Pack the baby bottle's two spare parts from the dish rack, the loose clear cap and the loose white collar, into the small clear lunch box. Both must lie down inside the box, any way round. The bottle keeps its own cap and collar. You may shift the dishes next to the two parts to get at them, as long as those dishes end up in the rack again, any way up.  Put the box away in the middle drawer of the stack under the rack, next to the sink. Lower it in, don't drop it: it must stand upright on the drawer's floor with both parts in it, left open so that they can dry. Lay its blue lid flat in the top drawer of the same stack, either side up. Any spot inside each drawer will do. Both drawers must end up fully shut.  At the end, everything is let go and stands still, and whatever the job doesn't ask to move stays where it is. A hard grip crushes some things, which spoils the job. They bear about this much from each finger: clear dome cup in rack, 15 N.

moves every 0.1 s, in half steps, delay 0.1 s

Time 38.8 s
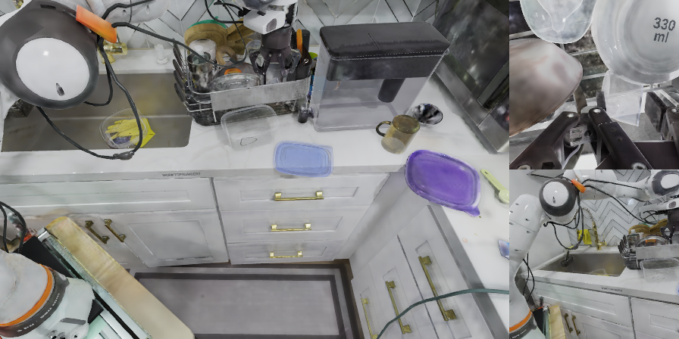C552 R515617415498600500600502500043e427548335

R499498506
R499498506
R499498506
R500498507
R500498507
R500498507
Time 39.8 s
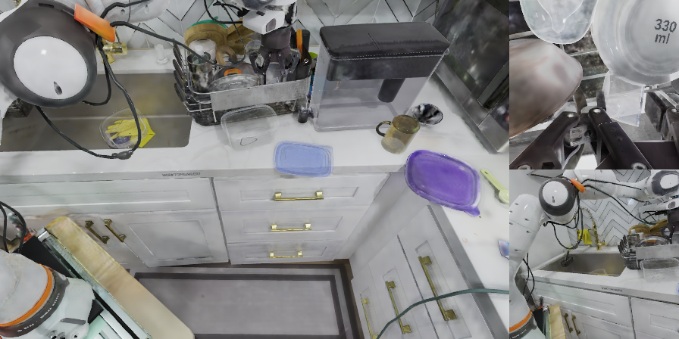C552 R515617416499600500600501501043e427548335

hold
hold
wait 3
R496500500500504507500
R489500498501506514500
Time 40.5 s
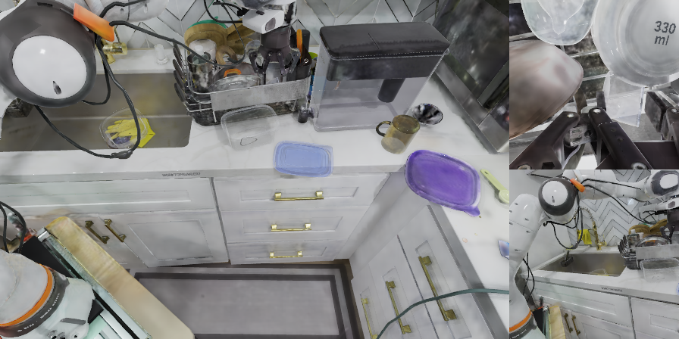C552 R515616416500600500600500500043e427548334

R489500498501506514495
R491500499501504514495
R497502505501502510500
R500502507500502507500
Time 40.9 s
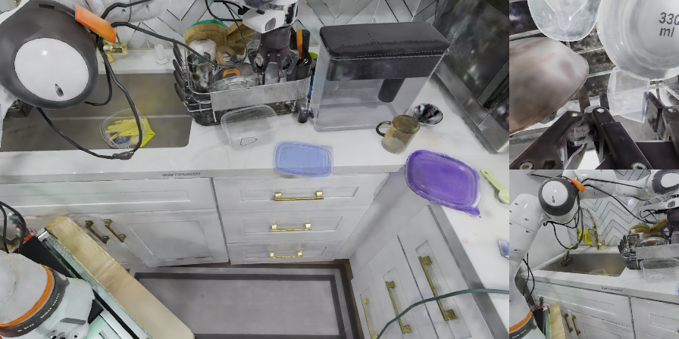C552 R513616414495600500600505498038e428548334

R502504508
R504506509
R506506510
R506502510
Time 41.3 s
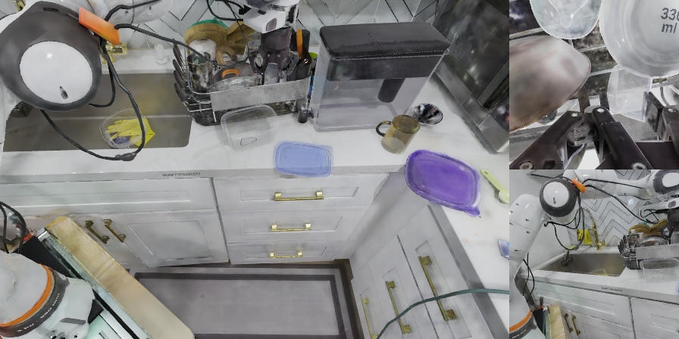C552 R513617414492600499600508497038e429549334

R507492511
R507486508
R507484504
R504488500
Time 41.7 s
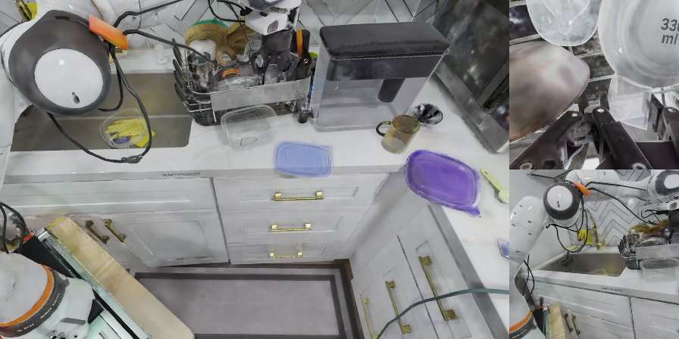C552 R513617416492600500600508498038e430551335

R504494498
R502500497
R500502496
R499502497
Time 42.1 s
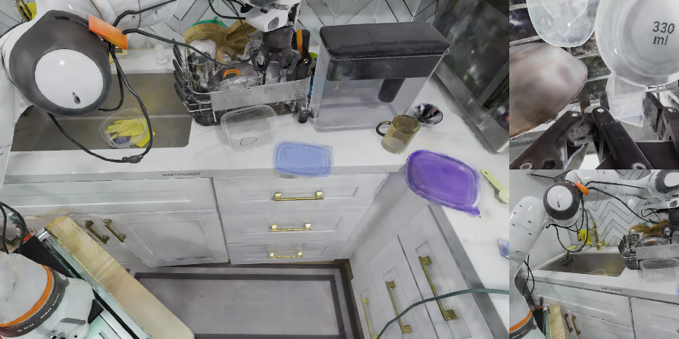C552 R514616416493600500600507497038e430551335

R499502497
R499502497
R499502497
R499502497
R499502497
R499502497
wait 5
R496500500
R496502500
R496504500
R496504500
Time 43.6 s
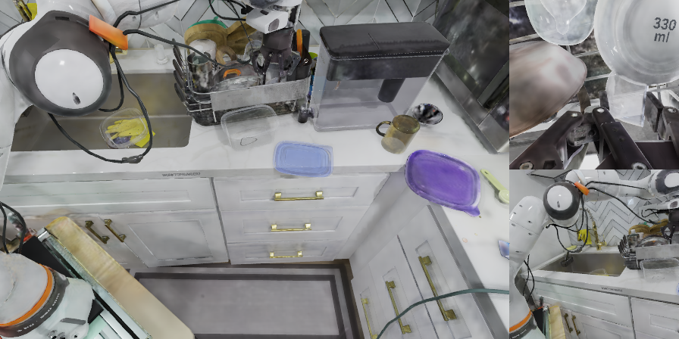C552 R514617415492600500600508497038e430551335

R495506501
R495508501
R496508502
R496508502
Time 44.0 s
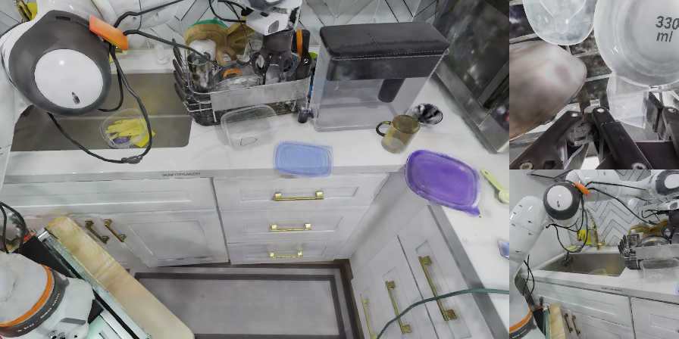C552 R514618415492600500600508497038e430551335

R496506502
R496506502
R497506501
R497506501
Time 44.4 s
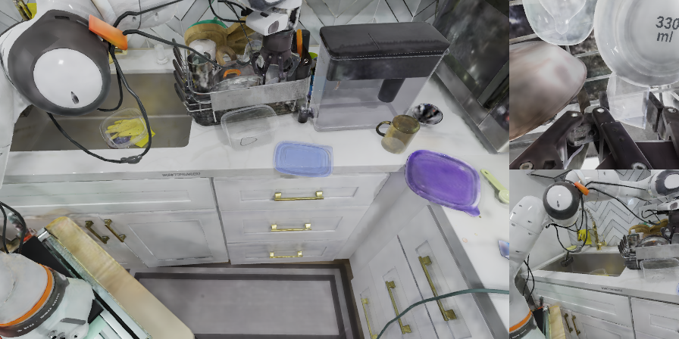C552 R514618415492600500600508497038e430551335

R497506501
R497506501
R497504501
hold
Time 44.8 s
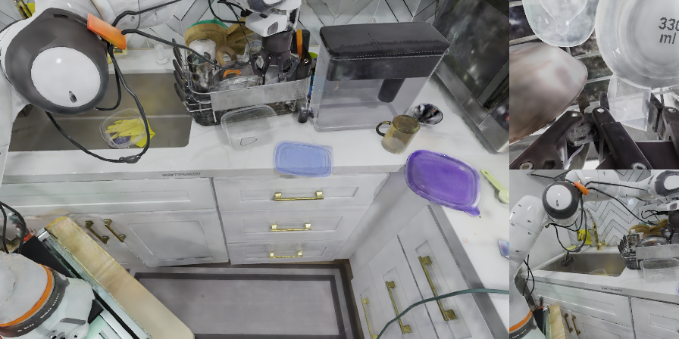C552 R513619416493600500600507497038e430551335

hold
hold
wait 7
R507498500500498493500
R513496501499496486500
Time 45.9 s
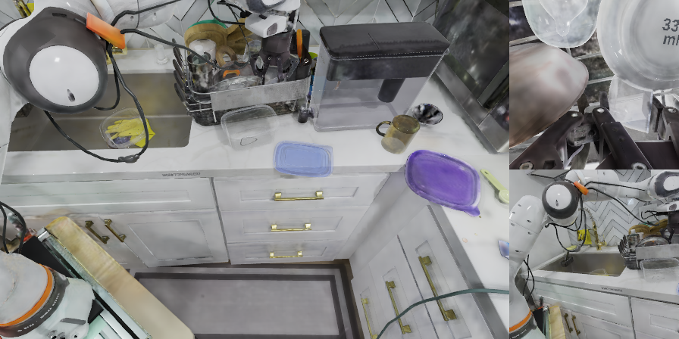C552 R513619416493600500600507497038e428550335

R520496502500496477500
R524494502501496470500
R525494501501496466500
R524492498501496466500
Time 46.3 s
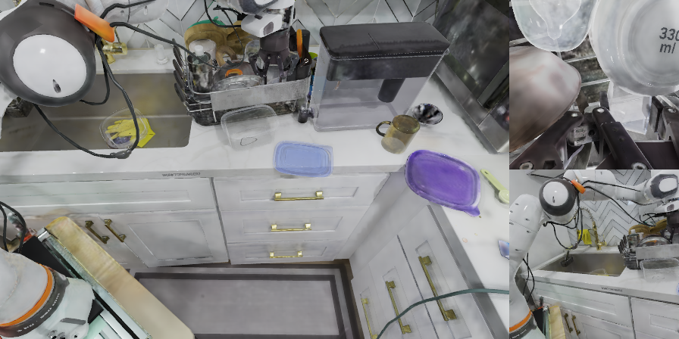C552 R516619417506600499600494501038e424546335

R524490495503496467500
R520490493505496468500
R518484492504492470500
R521478492505490471500
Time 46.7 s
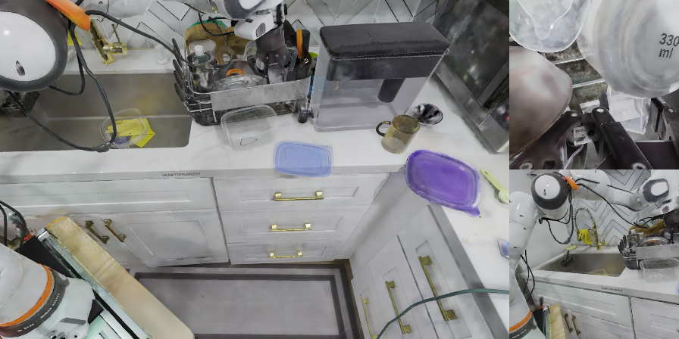C552 R518618417521598500598479506038e418541334

R520466489504486473500
R521456484505484475500
R514450485508484482500
R505446487512484488500
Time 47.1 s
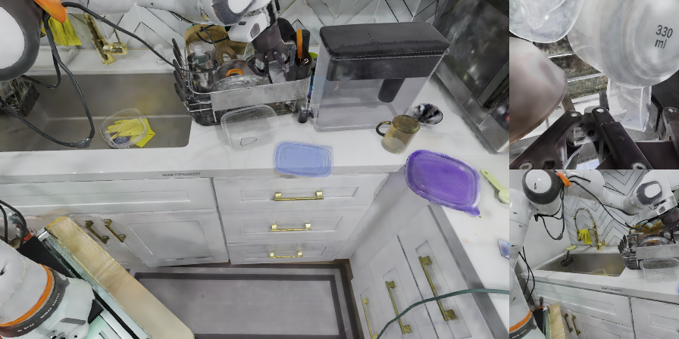C552 R520614417533594504594467512038e414535330

R503446488515484490500
R502444489515484490500
R501444491518484492500
R500442493520486493500
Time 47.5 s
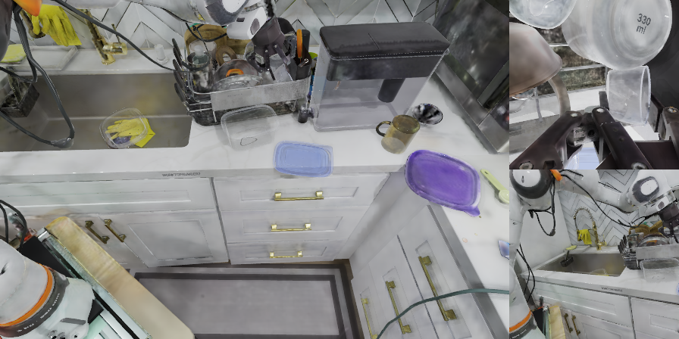C552 R521607415536592513591462517038e412530325

R500440496522486494500
R498438499523488497500
R499454502519492499500
R501468503513494501500
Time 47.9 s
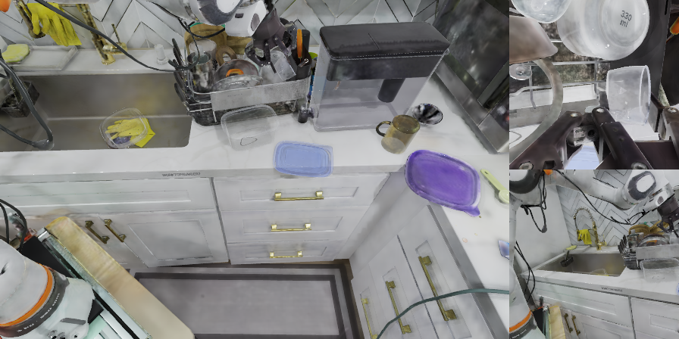C552 R520600414538590521589458520038e410526320

R501482505511498502500
R503490511509498501500
R505492512509500501500
R505492512508500502500
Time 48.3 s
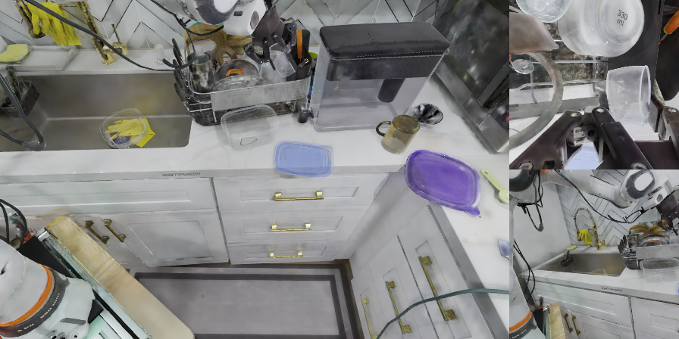C552 R520599414538590524588458520038e409525317

R505490507
R507490504
R505492503
R504494505
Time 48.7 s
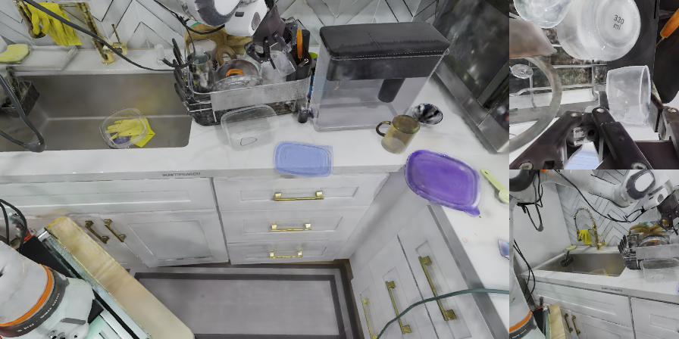C552 R520598414537589526589458519038e410524317

R501498505
R502500504
hold
R503504499
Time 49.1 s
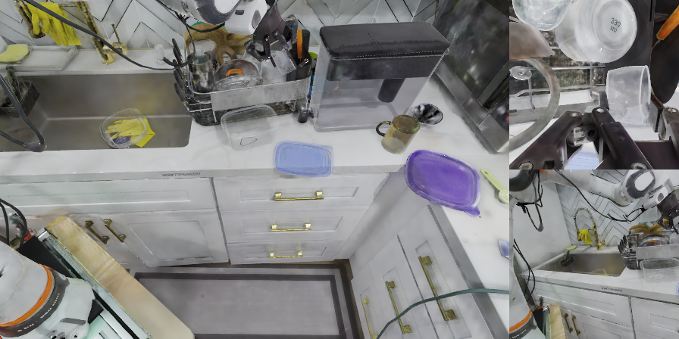C552 R520597415537589527589458519038e410524317

R503504499
R503504499
R503504499
R503504499
R503504499
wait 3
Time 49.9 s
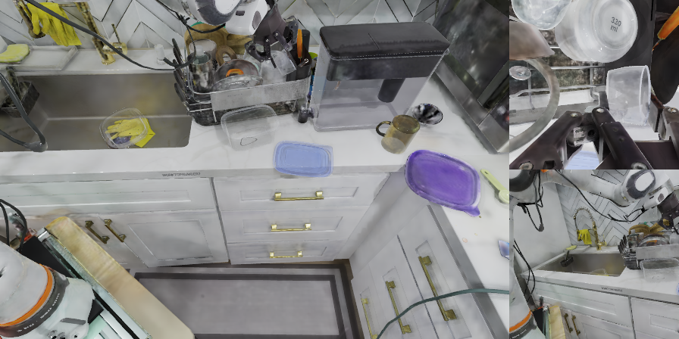C552 R520598415537589526589458519038e410525317

hold
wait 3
R504496470498500499500
R506492441497502498500
R506492439
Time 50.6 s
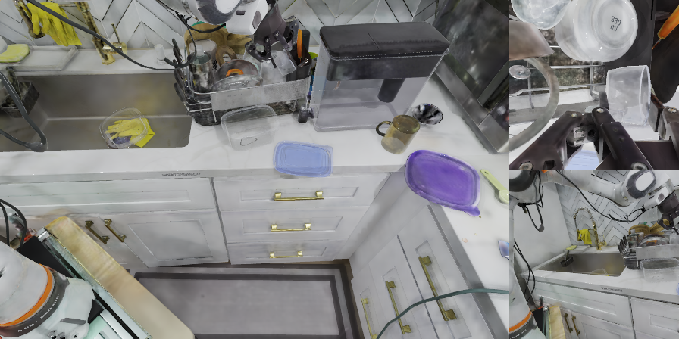C552 R521598414536590525589459519038e410524316

R500488417
R496488400496498495500
R491490412496498495500
R466498415496494495500
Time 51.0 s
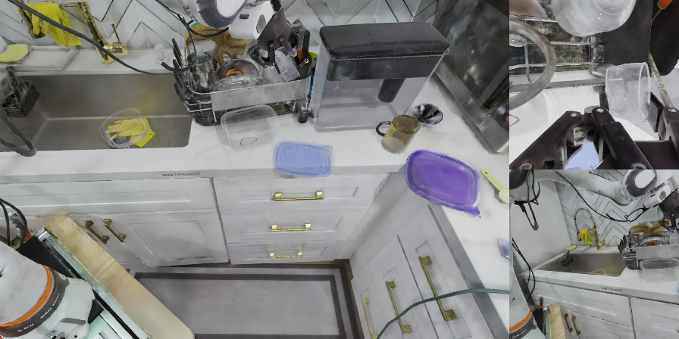C552 R523597403537590523589459518038e409522312

R441506422496492495500
R434510434498490496500
R421520438499490497500
R409528442499490497500
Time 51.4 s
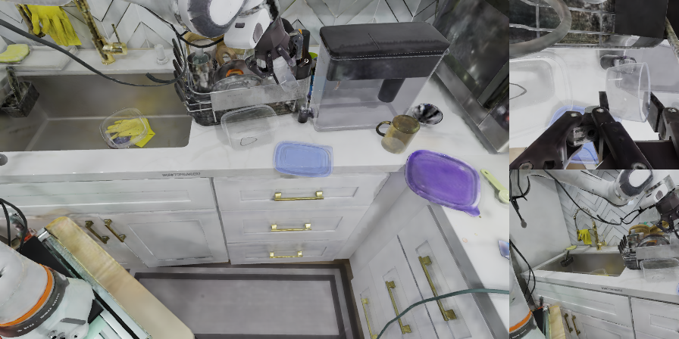C552 R519598393537591521589459522038e406518304

R412530453499492497500
R417548461501492498500
R421562468502492501500
R438556475503494499500
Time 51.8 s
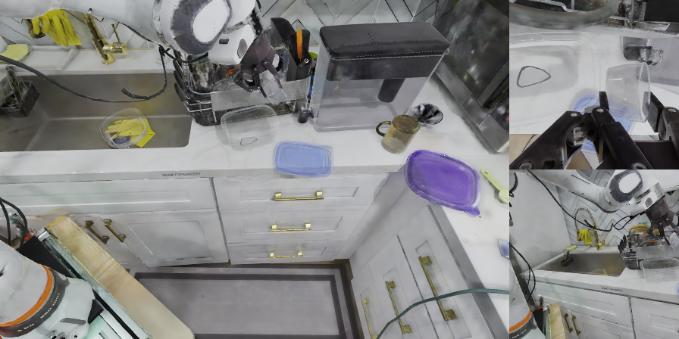C552 R511604387536591520588460525038e403516298

R452568483502496501500
R463574492
R470560496503498502500
R478564501502498504500
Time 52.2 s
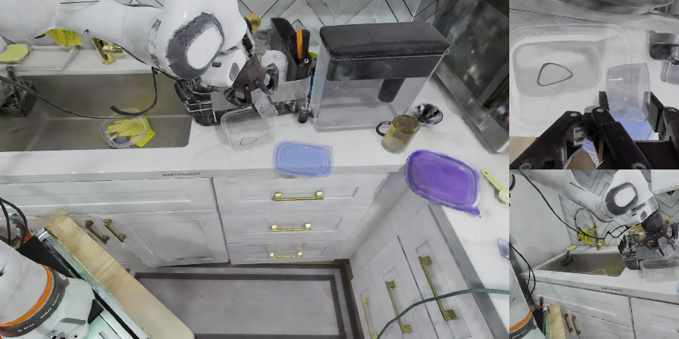C552 R507614384534592519588462527038e403516298

R484560504501498505500
R489558507501498505500
R492544507
R493538508500496512500
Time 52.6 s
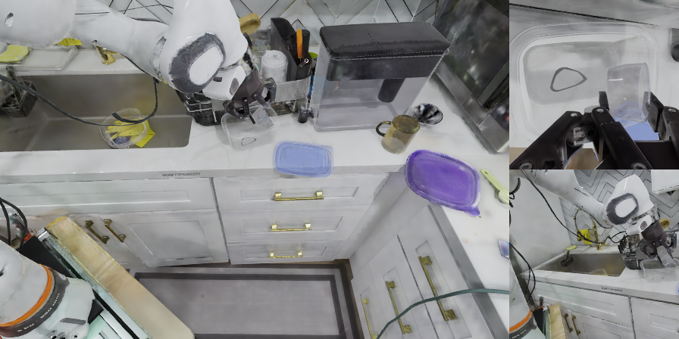C552 R506622384530594518590466526038e404517301

R494530506498496520500
R497526505496496523500
R500516507494496518500
R499516509494496515500
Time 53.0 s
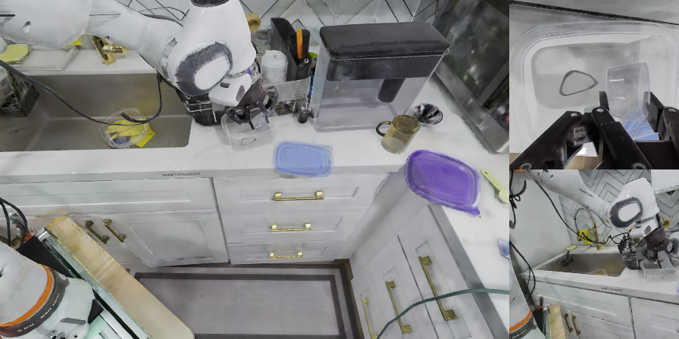C552 R505626384521596517593475527038e406518305

R498518508493496517500
R498522508493498519500
R500522507493498519500
R503520506495498516500
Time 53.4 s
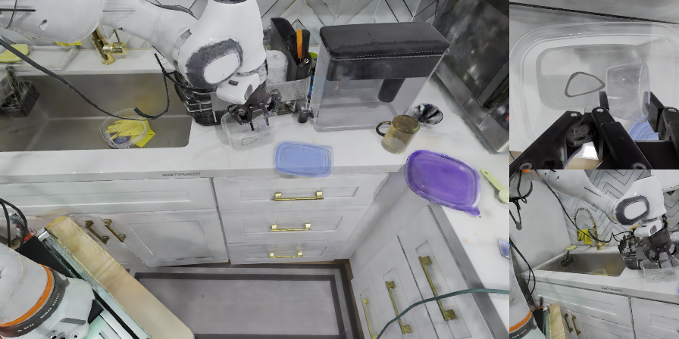C552 R505629384512598514595485528038e408520309

R501514505497498510500
R500508504499498506500
R498504503498498503510
R496502502501498503510
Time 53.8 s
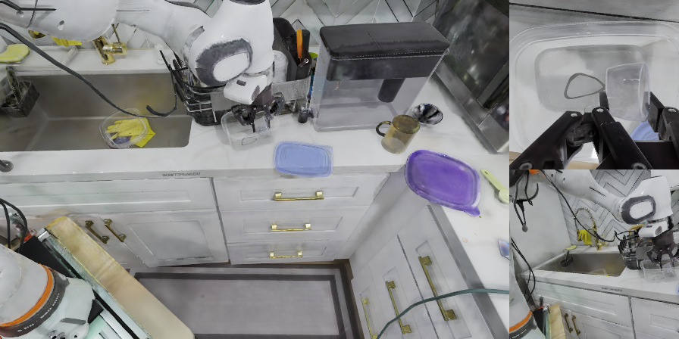C552 R506631385508599513595489528040e410522311

R496500502502498501509
R496502500
R496502500
hold
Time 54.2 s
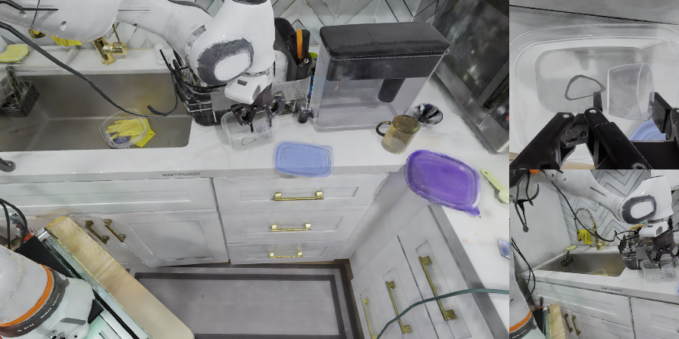C552 R506631385507599513595490528049e411522312

hold
hold
hold
hold
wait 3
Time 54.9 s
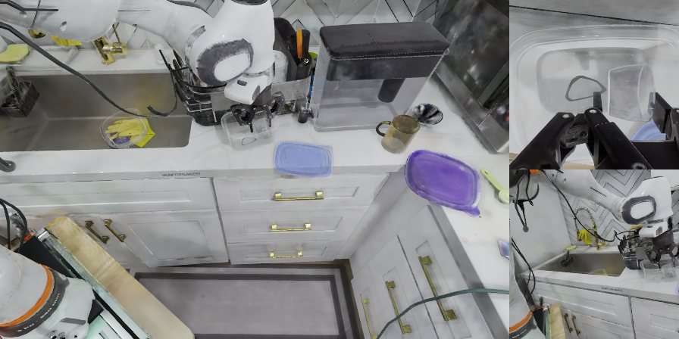C552 R505631385507599513595490528049e411522312

hold
hold
hold
hold
R498496499
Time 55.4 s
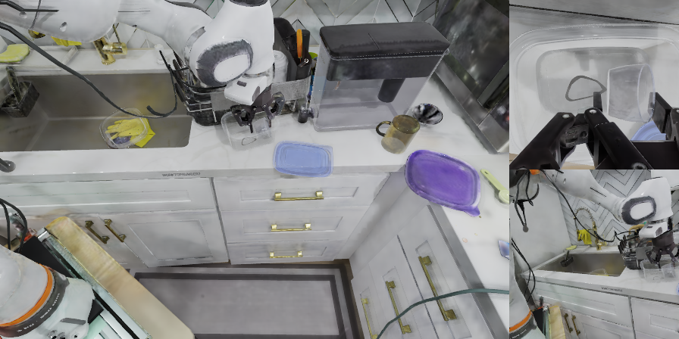C552 R505631385507599513595489528049e411522311

hold
hold
hold
hold
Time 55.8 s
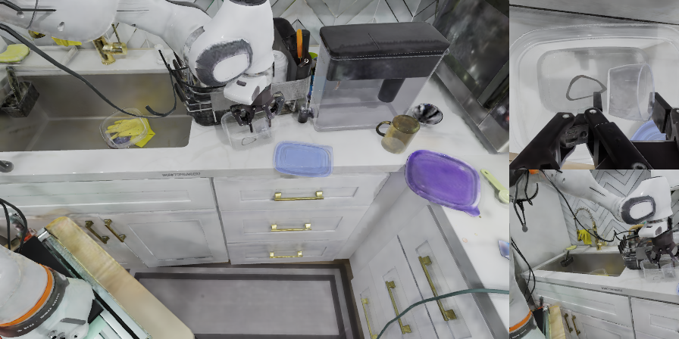C552 R505631385507599514595489528049e410522311

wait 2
R498468496
R495434493
R496394491
R498364487
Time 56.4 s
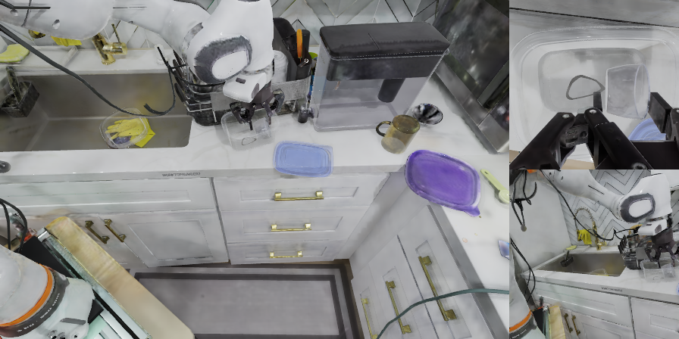C552 R505625386507599516595488529049e409520308

R507362492492488498500
R514376499488476493500
R520416505485464486500
R523452511483456485500
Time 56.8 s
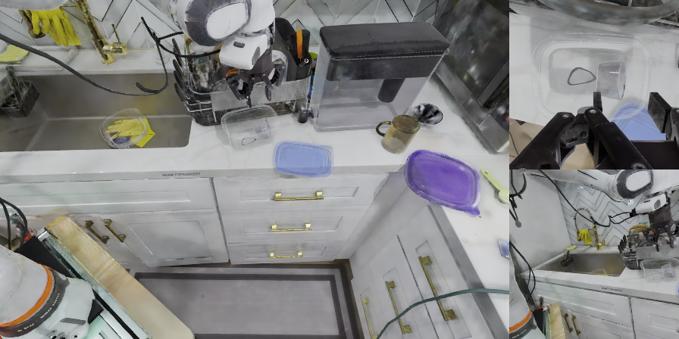C552 R505607386508598517592487536049e407518303

R520476517482450483500
R521486519482448483500
R525486521481448482500
R528484523481448482500
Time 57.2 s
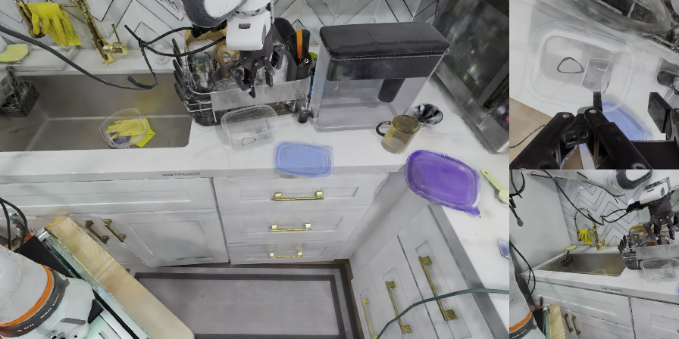C552 R506601388512598515577481561049e406518303

R532484525482448480506
R533484526482448480506
R533484526483448481507
R535484527484448479500
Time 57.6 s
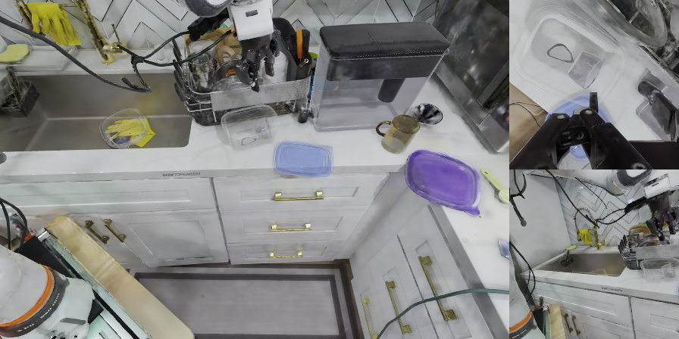C552 R507598392516598514556479580055e406518304

R538484527484448479500
R538484527483448478500
R538484527483448478500
R538484527484448479500
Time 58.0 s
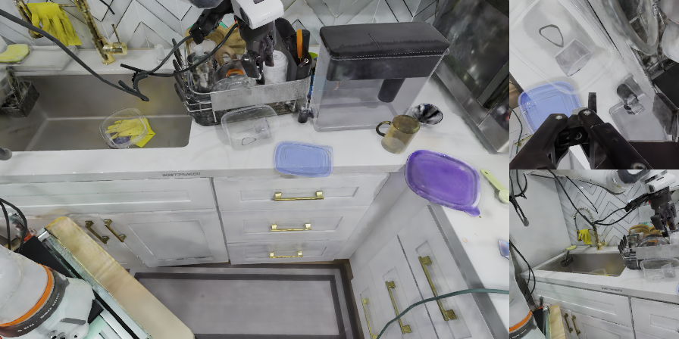C552 R509594395521597515531479593057e406518305

R539486528485448478506
R540486526485446478506
R539486528485446478507
R537488531484448479500
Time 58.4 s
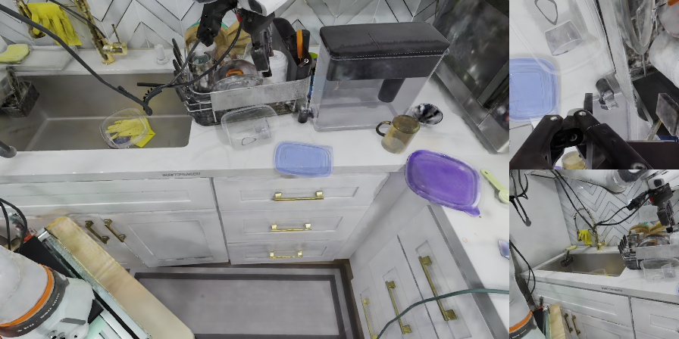C552 R511591399525595518502481598063e407519306

R532496549484448479500
R529504566484448479500
R522514585484450479505
R520524597484450479505
